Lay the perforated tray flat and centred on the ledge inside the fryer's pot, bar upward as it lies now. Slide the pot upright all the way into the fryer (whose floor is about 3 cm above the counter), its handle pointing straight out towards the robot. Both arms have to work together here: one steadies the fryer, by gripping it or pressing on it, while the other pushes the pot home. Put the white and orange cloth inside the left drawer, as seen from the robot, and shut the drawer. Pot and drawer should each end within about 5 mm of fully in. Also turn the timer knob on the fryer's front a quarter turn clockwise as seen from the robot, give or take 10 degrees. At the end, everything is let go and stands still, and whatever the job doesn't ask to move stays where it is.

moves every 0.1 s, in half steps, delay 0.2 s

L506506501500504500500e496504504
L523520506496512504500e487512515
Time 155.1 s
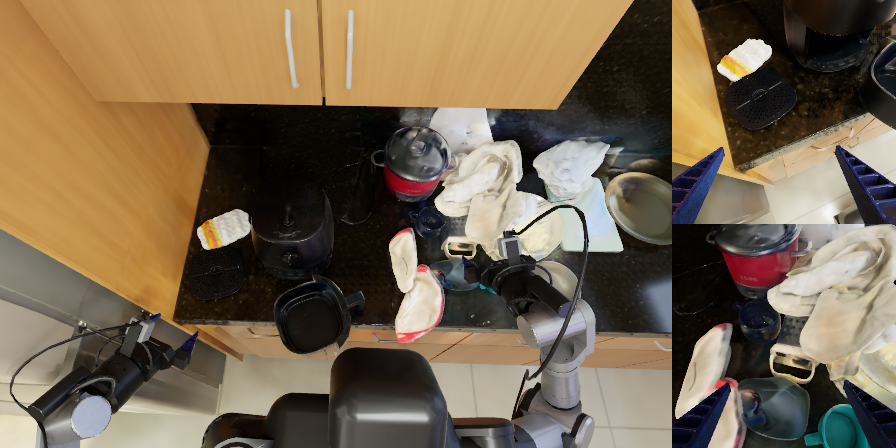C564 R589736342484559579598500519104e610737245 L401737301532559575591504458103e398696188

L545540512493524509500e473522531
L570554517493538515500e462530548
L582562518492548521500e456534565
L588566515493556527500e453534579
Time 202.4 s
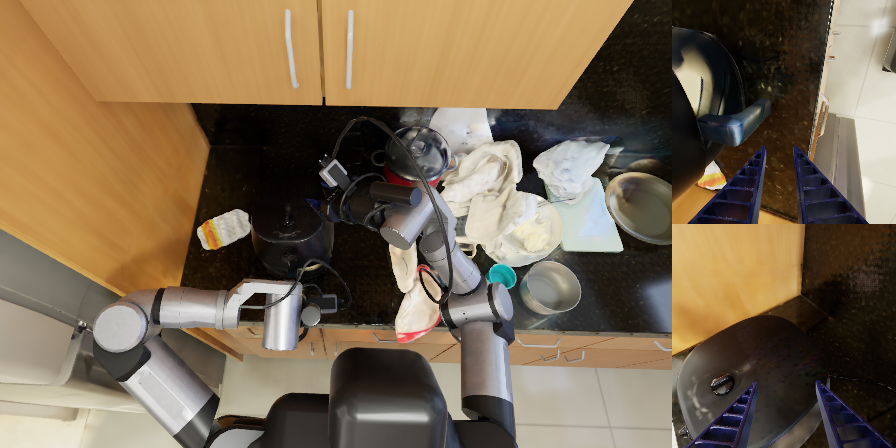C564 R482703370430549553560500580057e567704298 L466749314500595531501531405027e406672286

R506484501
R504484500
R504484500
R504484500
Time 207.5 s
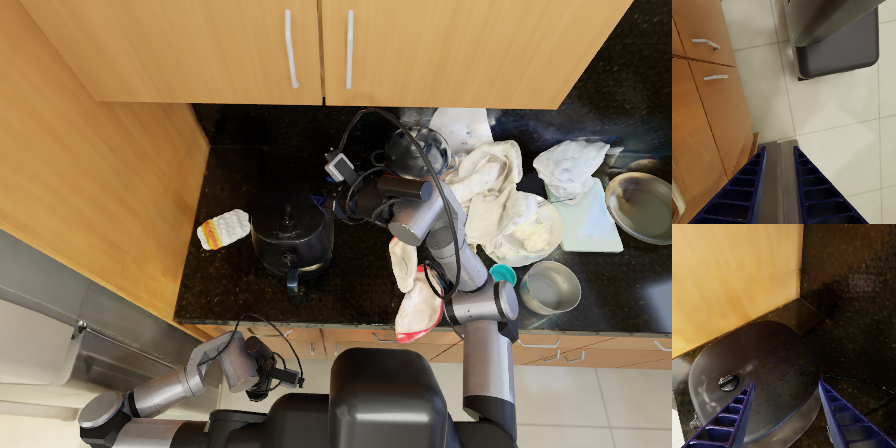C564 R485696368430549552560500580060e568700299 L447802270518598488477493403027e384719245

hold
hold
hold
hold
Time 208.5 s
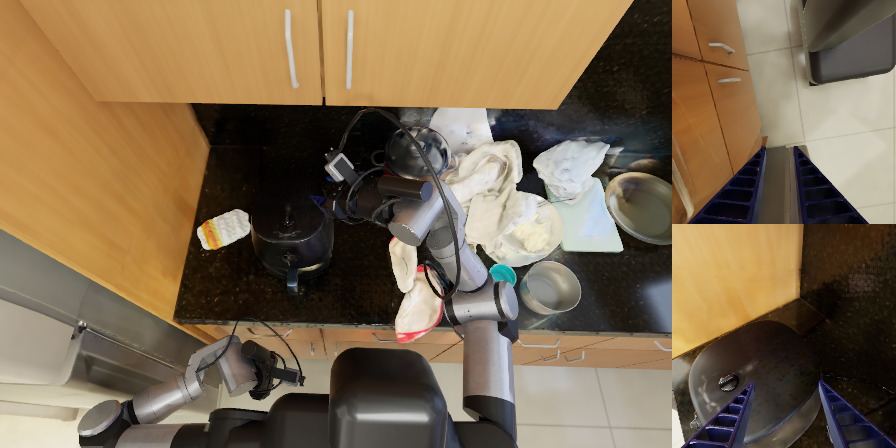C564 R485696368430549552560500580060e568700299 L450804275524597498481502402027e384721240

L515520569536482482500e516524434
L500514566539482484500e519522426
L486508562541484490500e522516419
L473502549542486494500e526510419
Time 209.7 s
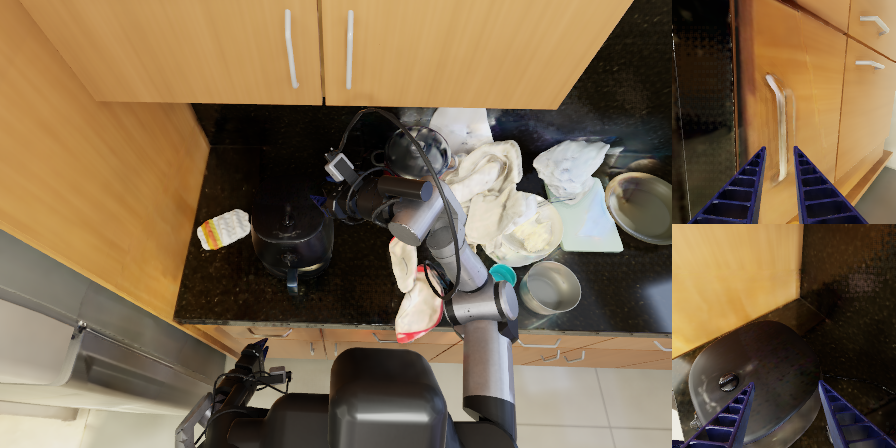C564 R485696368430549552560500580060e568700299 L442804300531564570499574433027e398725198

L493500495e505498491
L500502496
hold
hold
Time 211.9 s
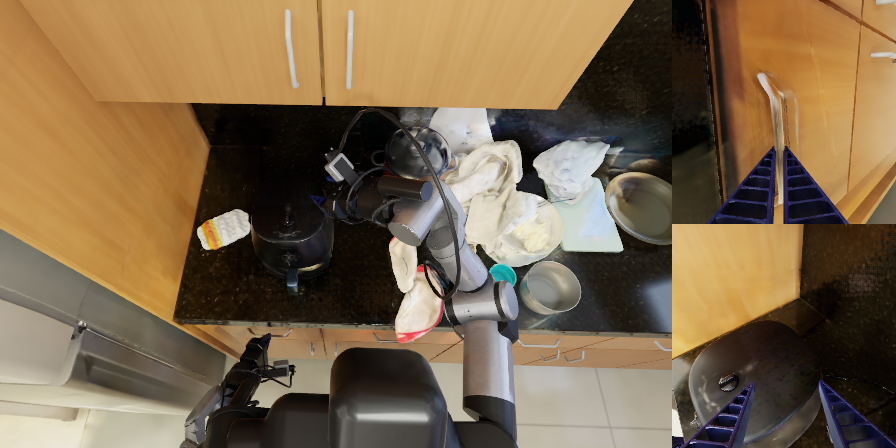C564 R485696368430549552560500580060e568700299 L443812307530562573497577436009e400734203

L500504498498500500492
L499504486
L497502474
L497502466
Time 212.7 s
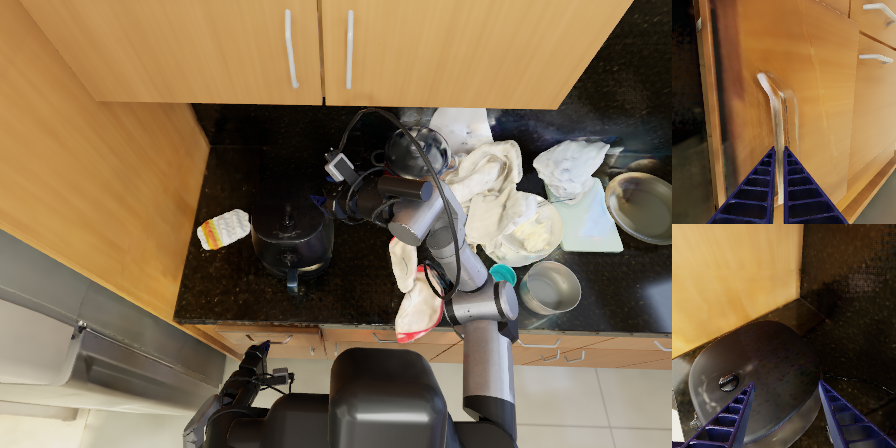C564 R485696368430549552560500580060e568700299 L443812301530562572497576436009e402731199

L497502474
L497502466
L499502468
L499502468
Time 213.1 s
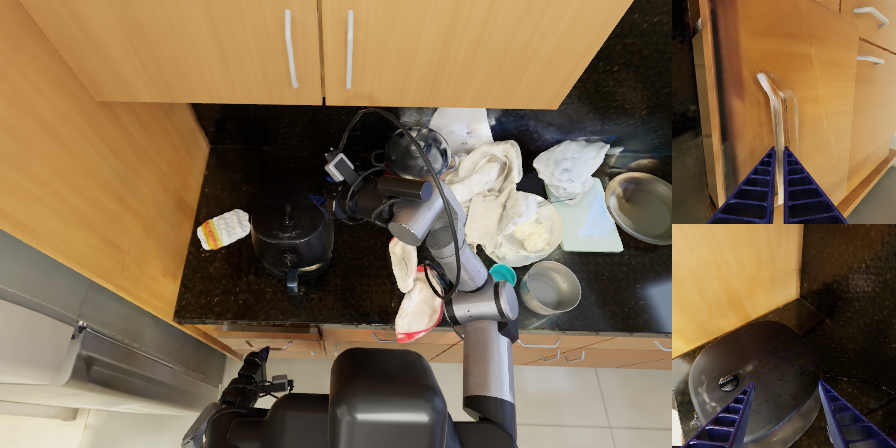C564 R485696368430549552560500580060e568700299 L443812297530562572497576436009e403729195

L498502476
L498502476
L499502472
L499502468
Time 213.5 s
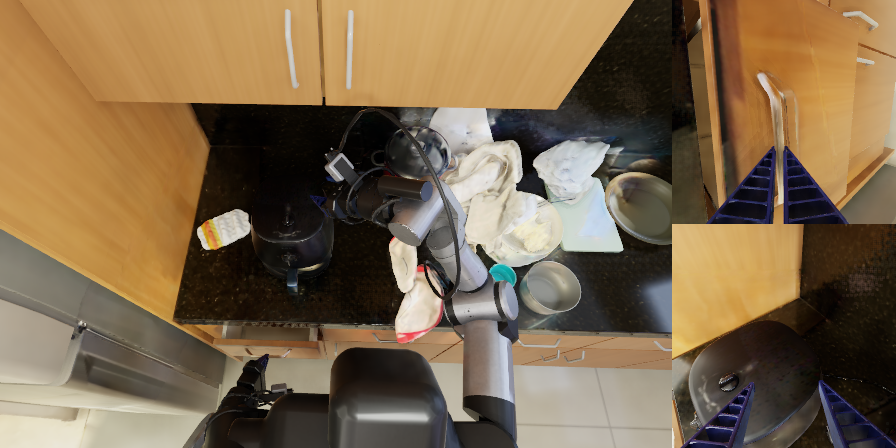C564 R485696368430549552560500580060e568700299 L443812291530562572497576436009e406726190

L499502468
L499502468
L500502476
L500502476
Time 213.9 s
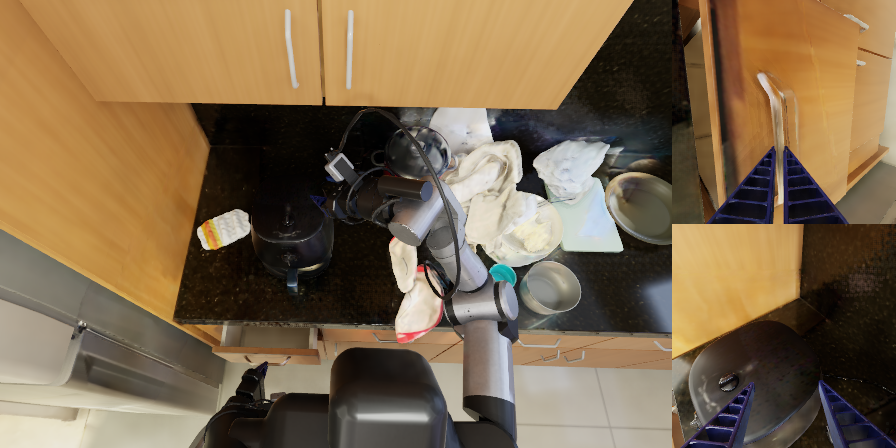C564 R485696368430549552560500580060e568700299 L442812286530562572497576436009e408723186

L499502472
L499502466
L499502468
L499502468
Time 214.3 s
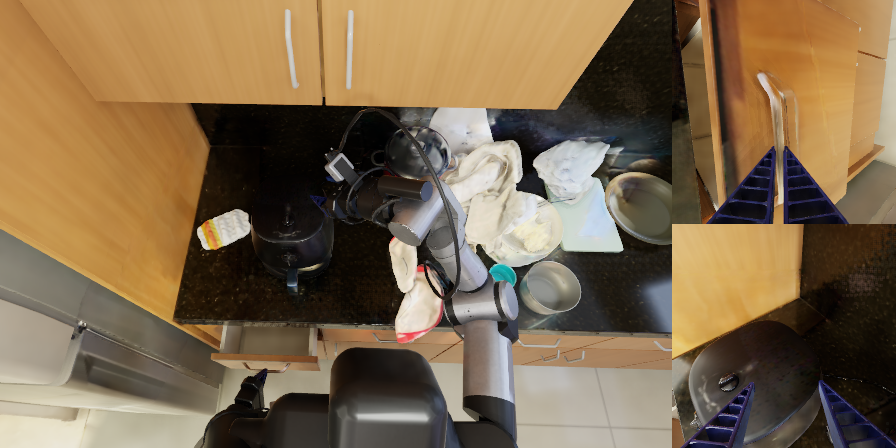C564 R485696368430549552560500580060e568700299 L442812281530562572497576436009e411721183

L500502476
L500502476
L499502472
L499502468
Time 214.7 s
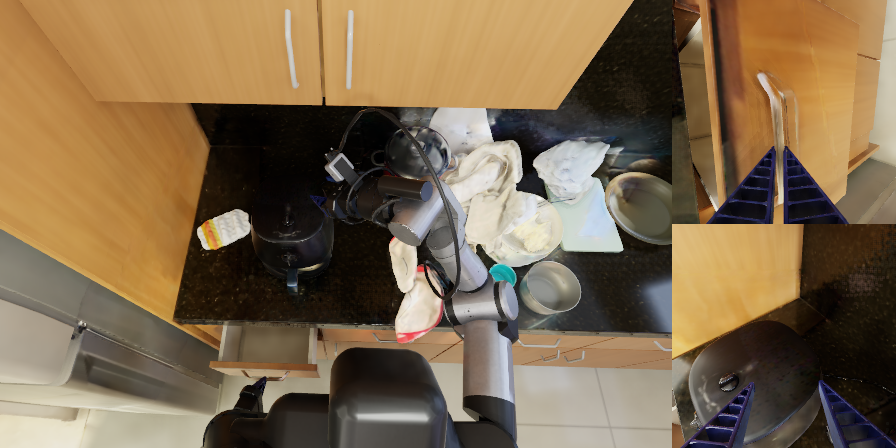C564 R485696368430549552560500580060e568700299 L442812276530562572498576435009e413718180

L499502468e528488479
L499502468e530488479
L499502474
L499502474
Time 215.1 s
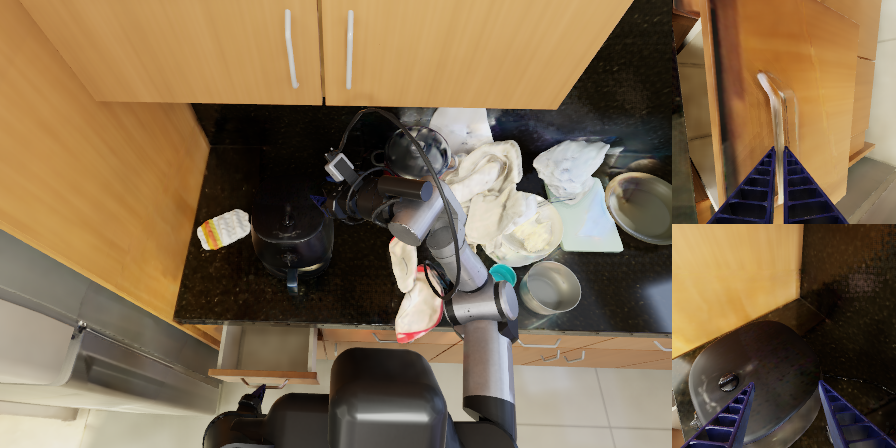C564 R485696368430549552560500580060e568700299 L441812270530562572498576436009e417715177

L499500472
L499500468
L499502468
L499502468
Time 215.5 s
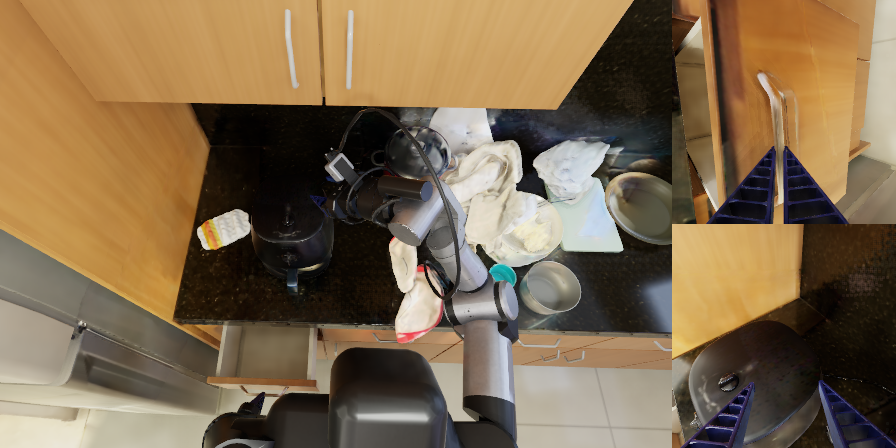C564 R485696368430549552560500580060e568700299 L441812265530562572498576435009e421713174

L500500478
L501500488
L502500496
L502500498500500500523
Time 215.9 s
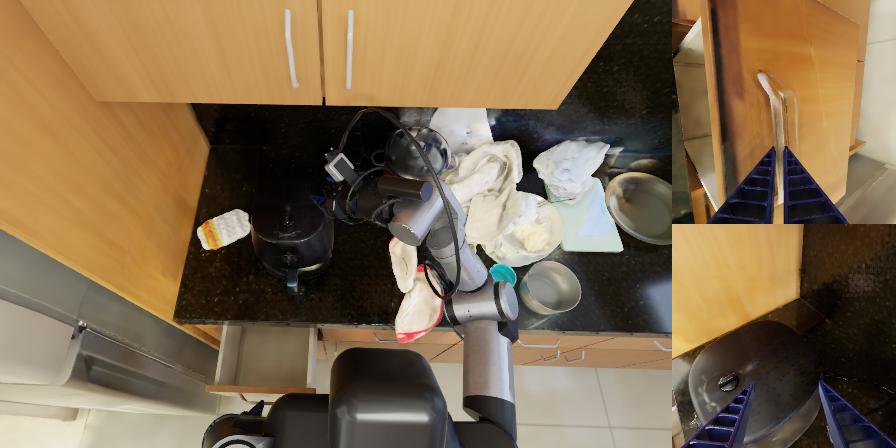C564 R485696368430549552560500580060e568700299 L441812260530562572498576435009e424711172

L502500498500500500523
L500502498500500500516
hold
hold
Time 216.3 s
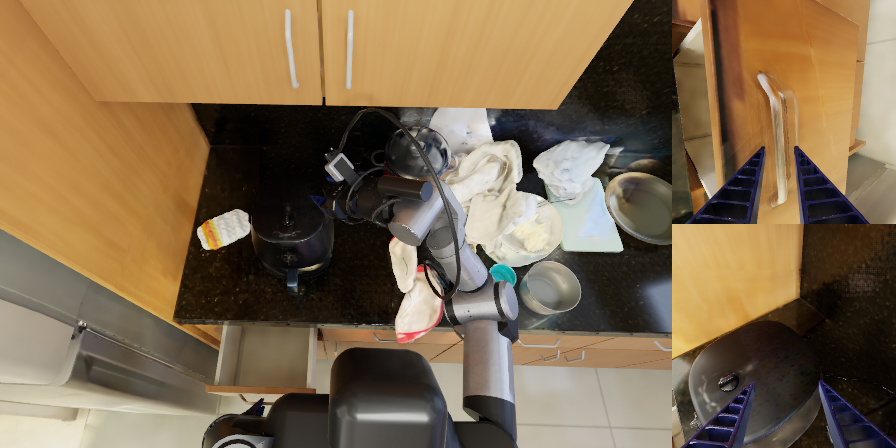C564 R485696368430549552560500580060e568700299 L441812259530562572498576435029e425711172

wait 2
L492482483
L485464465
L485438471500500502526
L490418485500500502526
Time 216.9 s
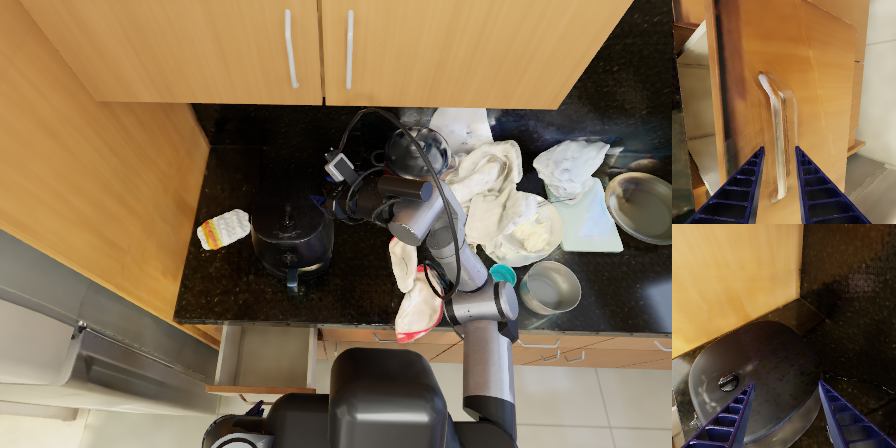C564 R485696368430549552560500580060e568700299 L440809257530562572498576435030e425707171

L498402496500500500514
L498396500
L500396502
L500402500
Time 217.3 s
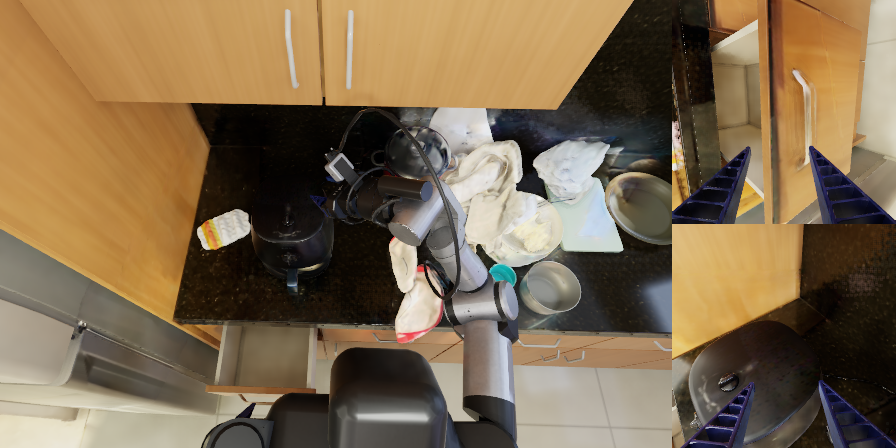C564 R485696368430549552560500580060e568700299 L439792254529562572497576435055e427691170

L500444500
L500484500
hold
hold
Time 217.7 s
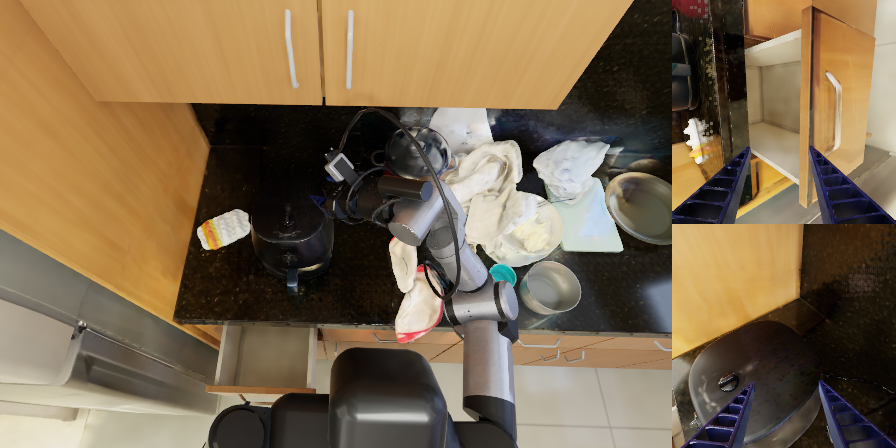C564 R485696368430549552560500580060e568700299 L439777254529562572497576435055e431675171

L494500505e494502501
L481502516500494496500e480508504
L465506532497488492500e461516508
L451512549495484486500e441524514
L440510568494478484500e426532521
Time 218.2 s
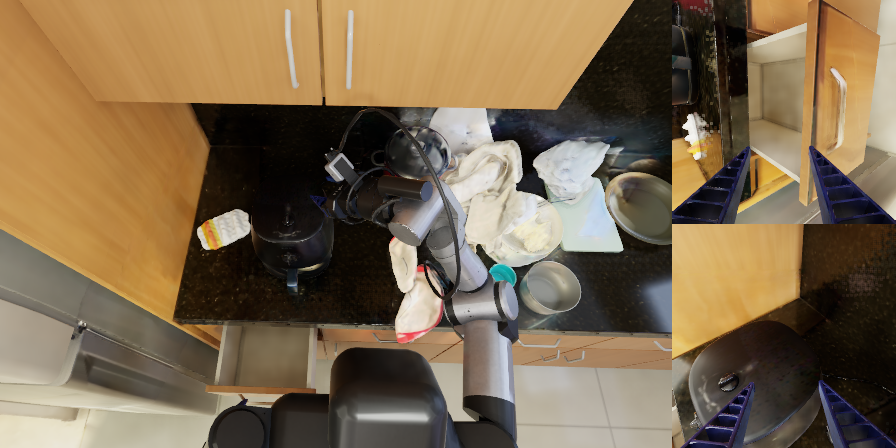C564 R485696368430549552560500580060e568700299 L436778256528562573502576435055e427676172

L434508587494474482500e417536532
L438502603494474478500e410540545
L441494620494472477500e405542560
L451484631493470475500e407538573
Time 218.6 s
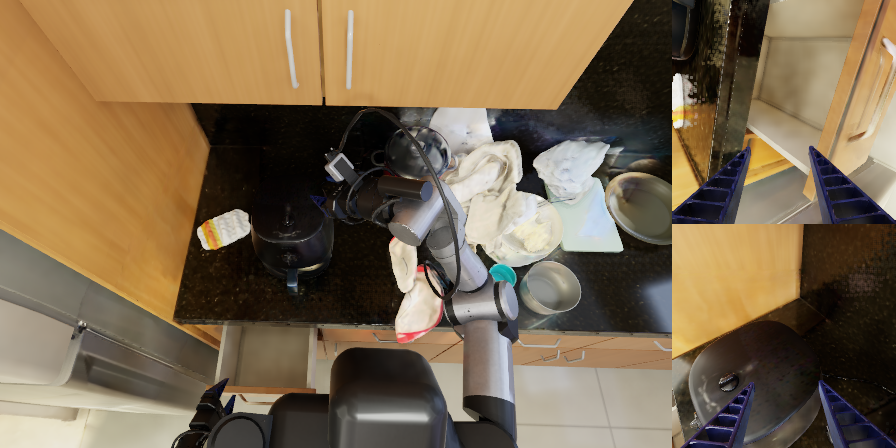C564 R485696368430549552560500580060e568700299 L423780271523563574525570433055e412682178

L465470640495470470500e412534585
L480458641495470470500e419524596
L493446637493472475500e430516605
L510436628493474475500e442506608
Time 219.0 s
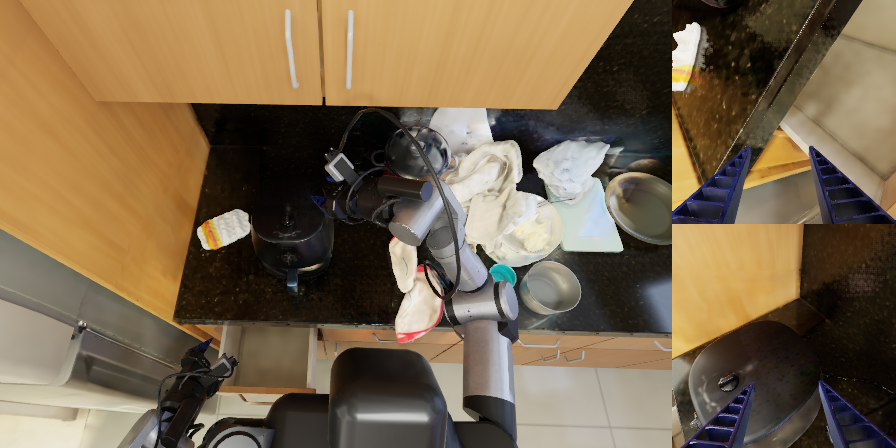C564 R485696368430549552560500580060e568700299 L413777298518563575555557439055e393689194

L529426614494476477500e456496607
L538424597492478479500e468488602
L544424578494482480500e479480592
L544428560495484486500e488474582
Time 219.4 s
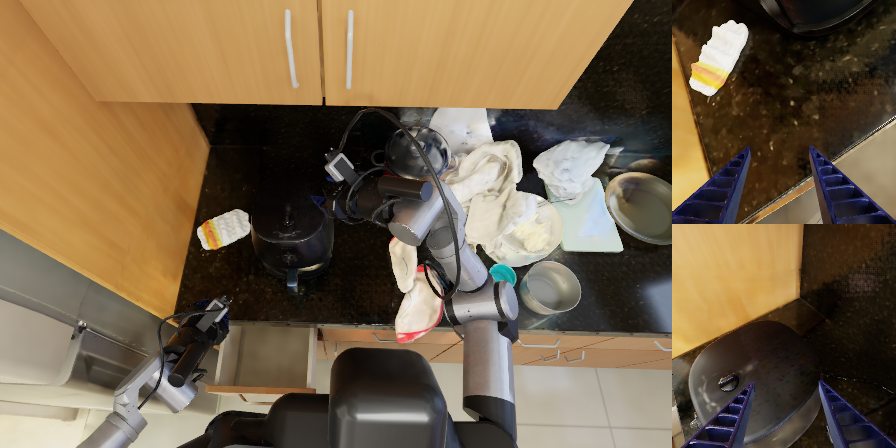C564 R485696368430549552560500580060e568700299 L415767319515565574575541448055e382691213

L539436544495486490500e495474569
L537444531495490492500e499476554
L528460519497492494500e502482538
L515474513e502488522
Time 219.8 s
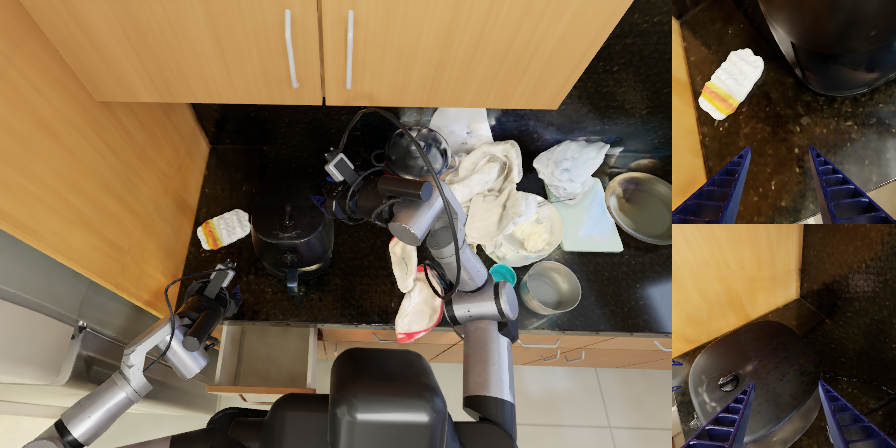C564 R485696368430549552560500580060e568700299 L424752333513568572586528458055e379685231

L506490503e501496508
hold
hold
hold
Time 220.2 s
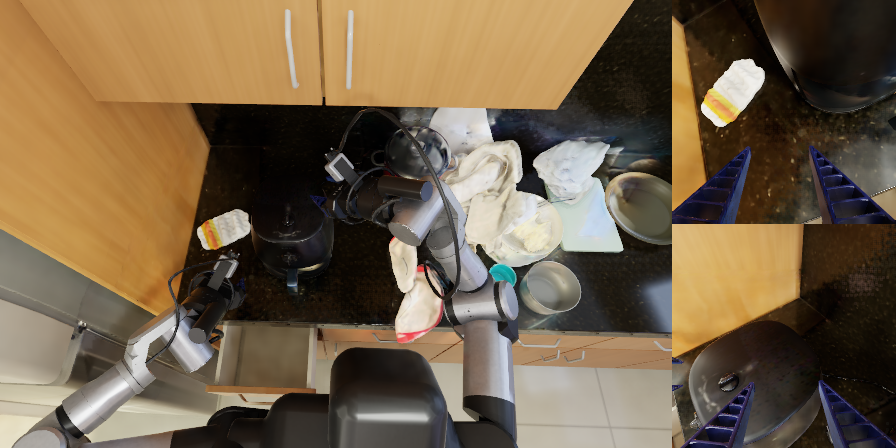C564 R485696368430549552560500580060e568700299 L427747335512568572588526460055e380683236

hold
L496506500496498498500e501496506
L488518503490494497500e502488518
L473532509484488498500e505478532
L459546510476480496500e511468547
L449554515469474495500e516460561
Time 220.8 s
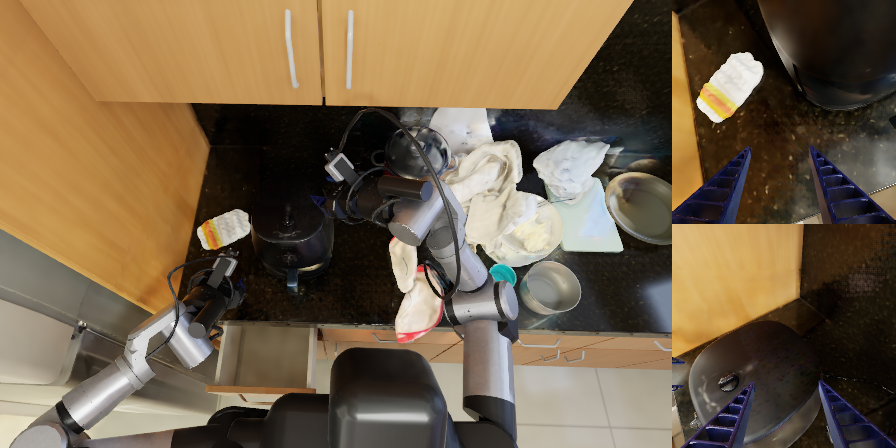C564 R485696368430549552560500580060e568700299 L426750335511572568589522461055e380681239

L442552522469470495500e523458570
L434548527470464497500e532458577
L435540536474460497500e541460586
L438528548480456498500e551460589
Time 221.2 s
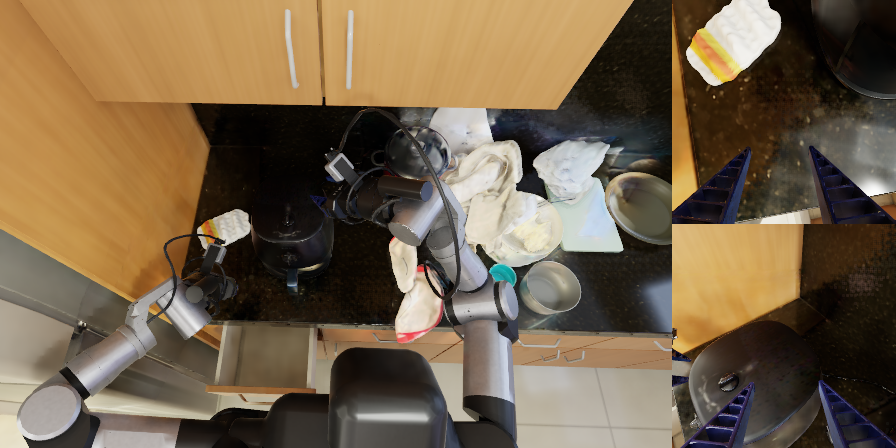C564 R485696368430549552560500580060e568700299 L418759337504584554595512473055e383674249

L444514560484454502500e561468590
L455504571490456501500e567476588
L466494580498458500500e572484581
L479486589506462501500e574490575
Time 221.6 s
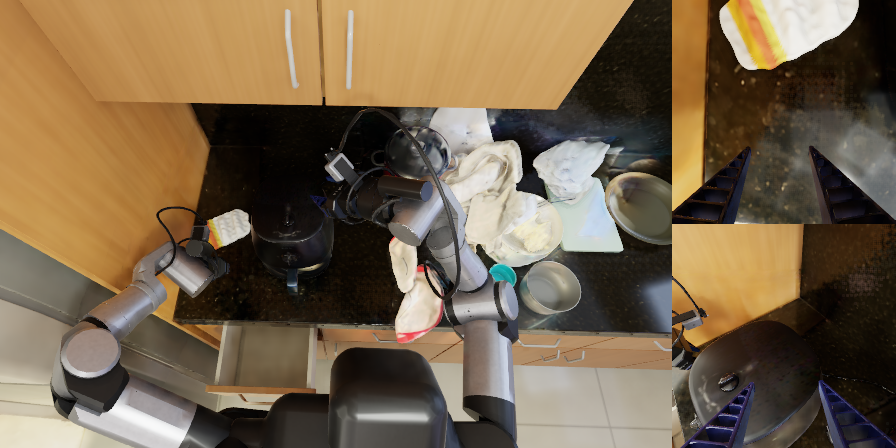C564 R485696368430549552560500580060e568700299 L406766347491593537600507506055e396666270

L495478595510468501500e573498567
L507474592512472499500e570504557
L514474585514478499500e563506546
L519476572514484499500e552508535
